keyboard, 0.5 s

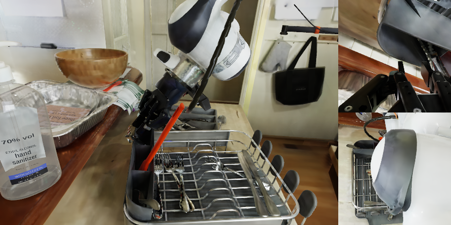R -72 297 500, -61 78 -15, 42 16 -89, 32. Camera 472, 1 45 89, 100 -3 0

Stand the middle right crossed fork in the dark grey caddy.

> d26 r11 w1 k11 e12 l9 x12
